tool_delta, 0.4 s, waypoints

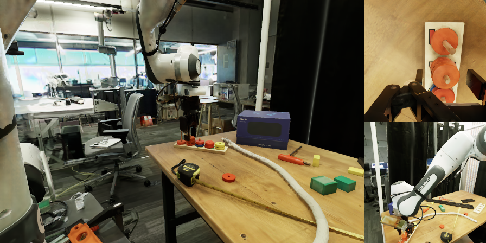R 27 231 753, 0 100 -1, 43 1 90, 57. Camera 276, -1 21 98, 100 2 0

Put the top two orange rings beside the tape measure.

R500501507500500500500
